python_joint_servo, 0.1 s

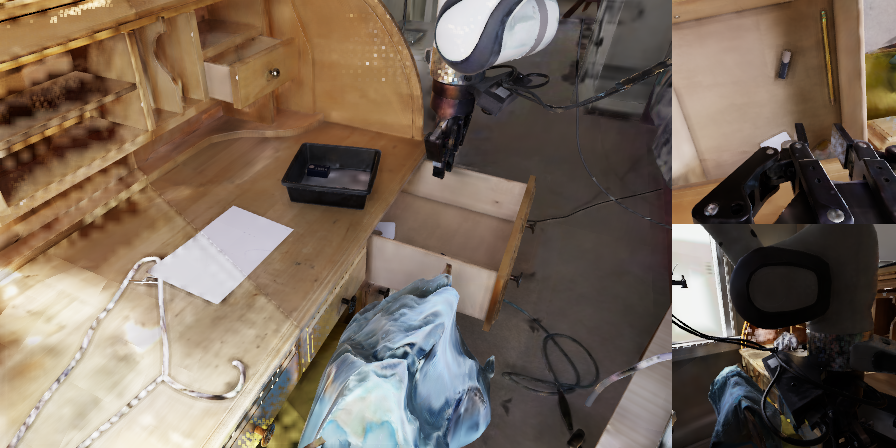R joints -6 17 -3 -129 3 147 -16, 531 -77 77, 0 1 -100, -13 99 1, 28. Camera 148 613 525, 55 -58 -60, -73 -69 0
arm.servo_j([-0.102, 0.297, -0.044, -2.257, 0.047, 2.566, -0.287])
arm.gripper.move(0.028)

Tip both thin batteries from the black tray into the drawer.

arm.servo_j([-0.077, 0.316, -0.016, -2.126, 0.009, 2.458, -0.370])
arm.gripper.move(0.039)
